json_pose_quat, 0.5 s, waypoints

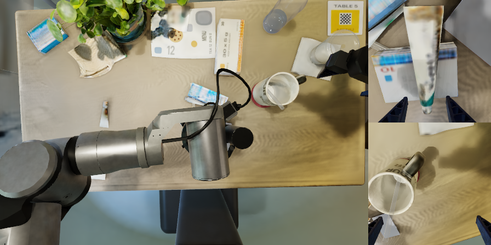R 388 -313 245, 0 0 -100, -40 -91 0, 102. L 282 5 71, 0 0 -100, -84 -54 0, 43. Camera 333 25 699, -5 2 -100, -3 -100 -2
{"right": {"position": [0.388, -0.313, 0.245], "rotation": [0.001, 0.978, -0.207, -0.001], "gripper": 0.102}, "left": {"position": [0.282, 0.005, 0.071], "rotation": [0.001, 0.877, -0.481, 0.003], "gripper": 0.043}}

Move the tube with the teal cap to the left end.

{"right": {"position": [0.388, -0.314, 0.244], "gripper": 0.103}, "left": {"position": [0.280, 0.008, 0.043], "rotation": [0.000, 0.877, -0.480, 0.001], "gripper": 0.037}}
